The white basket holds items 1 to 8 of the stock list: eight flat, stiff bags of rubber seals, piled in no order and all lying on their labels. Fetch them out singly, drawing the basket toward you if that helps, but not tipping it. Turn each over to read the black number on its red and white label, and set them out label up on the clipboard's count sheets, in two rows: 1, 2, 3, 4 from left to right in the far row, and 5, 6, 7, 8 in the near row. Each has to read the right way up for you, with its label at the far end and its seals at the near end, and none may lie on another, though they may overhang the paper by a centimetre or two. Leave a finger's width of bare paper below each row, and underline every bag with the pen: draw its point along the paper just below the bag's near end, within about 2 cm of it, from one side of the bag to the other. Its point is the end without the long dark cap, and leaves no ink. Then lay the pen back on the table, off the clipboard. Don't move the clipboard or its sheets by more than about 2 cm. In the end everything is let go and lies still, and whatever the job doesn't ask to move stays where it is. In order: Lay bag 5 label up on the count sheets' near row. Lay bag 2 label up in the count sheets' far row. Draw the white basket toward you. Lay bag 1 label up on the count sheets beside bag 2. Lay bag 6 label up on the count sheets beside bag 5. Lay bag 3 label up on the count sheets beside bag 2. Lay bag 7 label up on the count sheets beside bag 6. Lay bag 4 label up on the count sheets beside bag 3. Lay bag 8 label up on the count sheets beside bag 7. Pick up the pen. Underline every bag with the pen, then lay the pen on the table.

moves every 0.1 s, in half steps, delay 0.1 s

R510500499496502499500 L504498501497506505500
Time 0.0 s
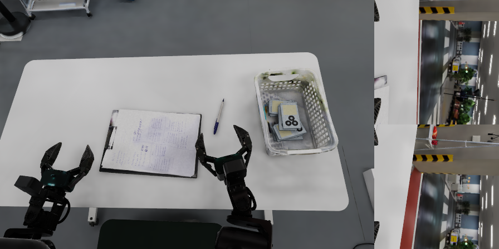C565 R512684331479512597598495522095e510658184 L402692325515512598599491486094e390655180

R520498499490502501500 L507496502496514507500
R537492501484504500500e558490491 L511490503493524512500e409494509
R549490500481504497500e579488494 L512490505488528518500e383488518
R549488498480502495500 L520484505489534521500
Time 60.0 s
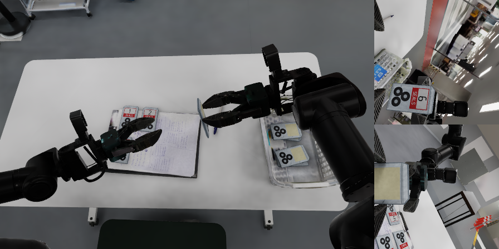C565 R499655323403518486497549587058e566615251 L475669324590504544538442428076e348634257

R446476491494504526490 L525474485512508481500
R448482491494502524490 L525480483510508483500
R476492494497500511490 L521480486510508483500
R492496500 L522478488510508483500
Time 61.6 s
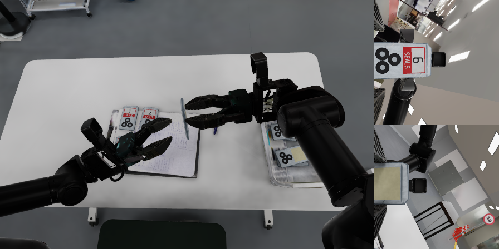C565 R489651321401502487490552585058e564619250 L486658317590469529509448415076e363645257

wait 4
L514492507
L528486511500498502500
L534482512
L531482509
L522488505
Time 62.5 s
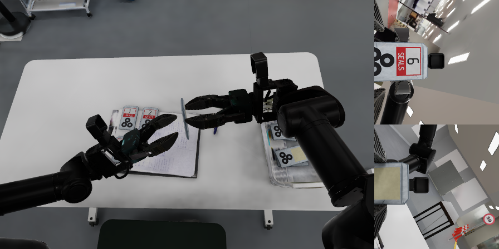C565 R489651321401502487490552585058e564619250 L491656318590469530511448415076e365645259

L512492505
L503498503500500502466
L502498501500500502466
L500500500500500502472
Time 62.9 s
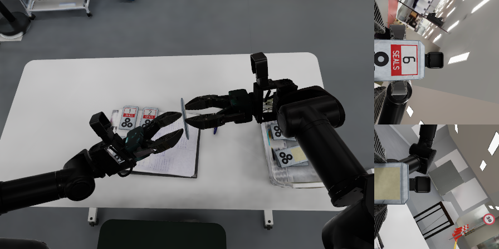C565 R489651321401502487490552585058e564619250 L493654319590469530511448415064e367645260

L500500500500500500486
L500500500500500500486
L500500500500500500486
R500502500500500500516
R500500500500500500516
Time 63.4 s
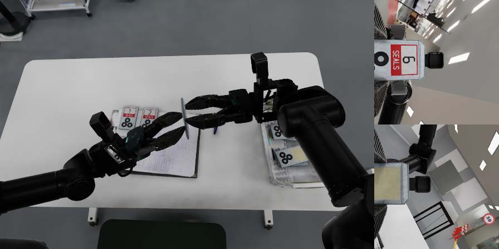C565 R489651321401502487490552585058e564619250 L493654319590469530511448415057e367645260

R500500500500500500513
R500500500500500500506
hold
hold
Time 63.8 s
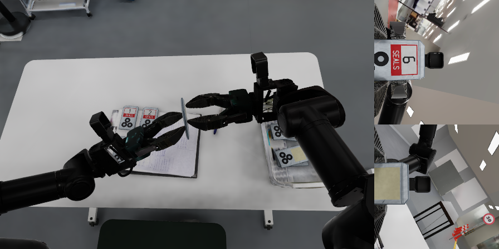C565 R489651321401502487490552585072e564618251 L493654319590469530511448415057e366645260

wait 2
R521506503502498493500 L484512496498498507490
R545512505503496489500 L467524492493494512490
R563522511507496480500 L463532491488492519490
R567532512511496470500 L468534490486492524490
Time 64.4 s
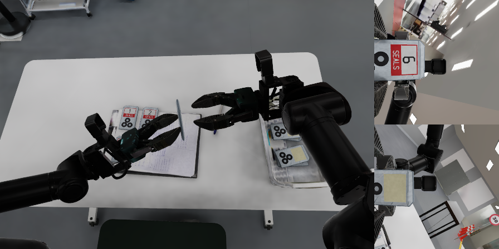C565 R495653321401508485491551586072e564617251 L489658319591476535517446418057e362643259

R550522510509496477500 L479520491490494519490
R550522510509496477500 L480520493490492519490
R558534510511494470500 L480530493486490524490
R542520510509496479500 L484520494490494517490
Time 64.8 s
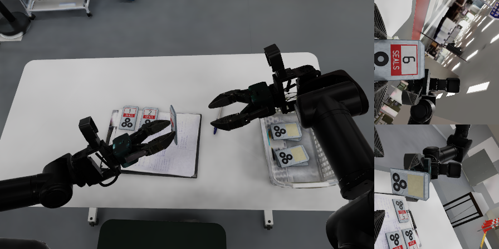C565 R506660323406528482497546589072e565614253 L484664319590495542532443425057e353638258

R544520509509496477500 L484516494490494517490
R555532506511494470500 L477530498484490525490
R543520508509496479500 L483518496490494517490
R545522507507496478500 L484514496492494517490
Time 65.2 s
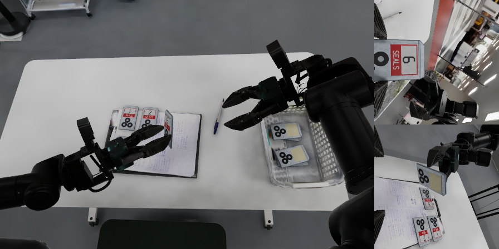C565 R516665325413546482501539592072e565611255 L479669319587513548545442433057e347633257

R558532508509494471500 L476532496486490526490
R541520508509496479500 L483518496490492517490
R543522508509496477500e503478505 L484514496490494517490
R558532508511494470500e503474505 L476532496484490525490
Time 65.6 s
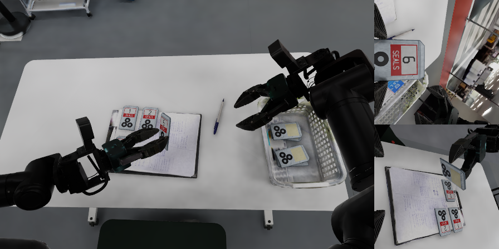C565 R525671326423562482504533594072e565608255 L475676318580530551559444441057e345630258

R545522505507496478500 L485518498490492517490
R547524505507496478500 L487516497492494517490
R558532510511492470500 L477530498486490524490
R543520508509496479500 L485516498490494517490
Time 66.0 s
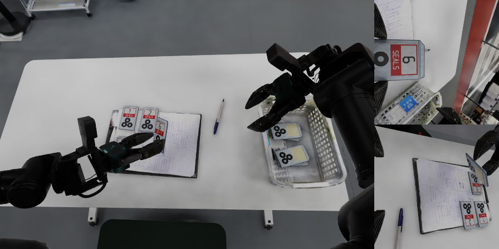C565 R534676327435574482505527596072e566606256 L471681318572545553570449450057e345628260

R545520507507496478500 L489512497492494517490
R560532507510494468500 L479526497486490524490
R539522509509496479500 L489514497490494517490
R540520504507494480500 L488512501492494517490
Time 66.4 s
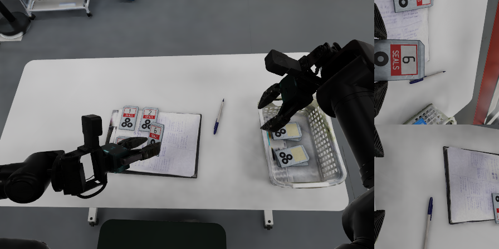C565 R544682329451586486506519598072e567604255 L466686318560561553580456459057e347626263

R558530508511492470500 L479528497486490524490
R543520506507494480500 L489516499490492517490
R542520504507496480500 L488516503492492517490
R556530508511494470500 L477530500486490524490
